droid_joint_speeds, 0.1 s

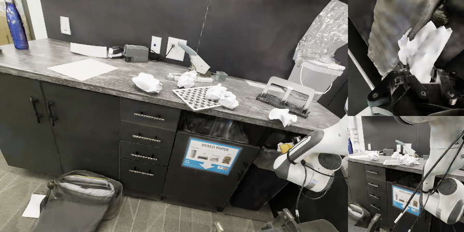R joints -42 73 -1 -96 -4 230 52, 566 -503 -149, 67 -55 -49, 70 26 66, 48. Camera 32 367 358, 82 -24 -52, -18 -97 18

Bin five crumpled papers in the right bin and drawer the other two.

[0.01, 0.20, 0.03, 0.41, 0.02, -0.05, 0.00, 0.91]
